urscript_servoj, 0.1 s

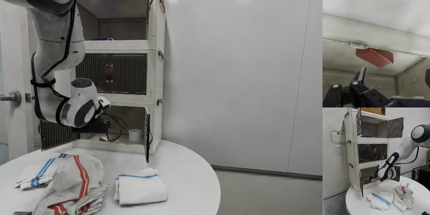R joints -10 61 17 -95 -9 195 -15, 791 98 112, 66 20 -73, -29 96 1, 87. Camera 47 -354 347, 98 16 -12, 16 -99 3
servoj([-0.1712, 1.0579, 0.2926, -1.6615, -0.1525, 3.4017, -0.2550])
rq_move(0)

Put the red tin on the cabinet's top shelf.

servoj([-0.2400, 1.1443, 0.3606, -1.5949, -0.2317, 3.4351, -0.2947])
rq_move(1)
